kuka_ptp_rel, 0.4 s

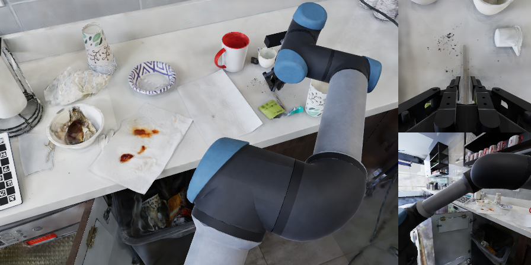R joints -221 -32 39 -106 -82 -43, 775 -460 37, 20 0 -98, 3 -100 0, 16. Camera 151 8 759, 57 -19 -80, -31 -95 0

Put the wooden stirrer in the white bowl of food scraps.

PTP_REL {A1 0.00, A2 0.30, A3 0.49, A4 -0.77, A5 -0.01, A6 0.00}
GRIP(15.9)
